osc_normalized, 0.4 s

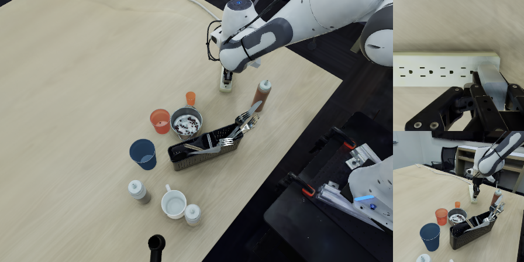R 625 19 59, 0 0 -100, -64 77 0, 23. Camera 237 549 894, 33 -30 -90, -69 -73 -1

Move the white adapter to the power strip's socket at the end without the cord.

[0.009, 0.004, -0.057, 0.000, 0.000, 0.000, 1.00]
